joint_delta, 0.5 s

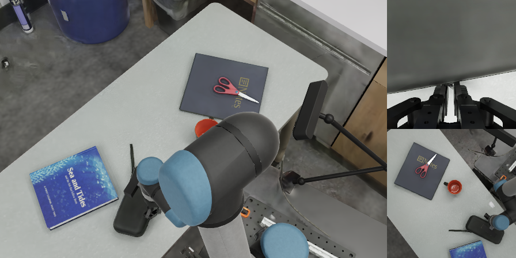R joints -199 -70 143 -164 -90 -24, 382 8 34, 0 0 -100, 8 -100 0, 7. Camera 51 342 1304, 26 -43 -86, -85 -52 0

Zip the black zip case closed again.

R462508489501500420493
